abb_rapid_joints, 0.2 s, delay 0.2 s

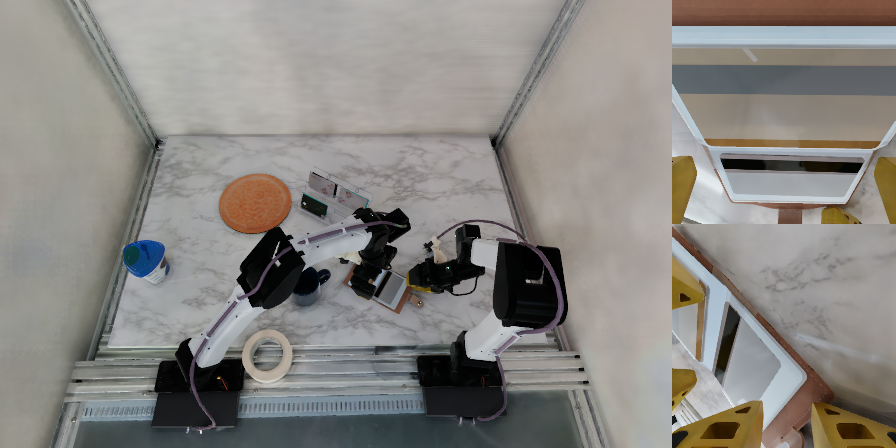R joints -6 94 36 -35 -43 -6, 222 -217 20, 5 67 -74, -3 -74 -67, 24. L joints -56 138 115 -61 12 -117, 235 -124 25, -13 -19 -97, 86 -52 -1, 90. Camera -160 16 970, 51 -3 -86, -2 -100 2
T_ROB_R: MoveAbsJ [-5.8,93.9,36.3,-35.4,-42.8,-6.2], vmax, fine, tool0;
T_ROB_R: g_MoveTo 23.5;
T_ROB_L: MoveAbsJ [-56.3,137.9,114.5,-61.0,11.5,-116.5], vmax, fine, tool0;
T_ROB_L: g_MoveTo 90.4;

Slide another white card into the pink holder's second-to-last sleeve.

T_ROB_R: g_MoveTo 23.9;
T_ROB_L: MoveAbsJ [-56.2,137.4,114.2,-60.6,11.9,-116.5], vmax, fine, tool0;
T_ROB_L: g_MoveTo 89.2;
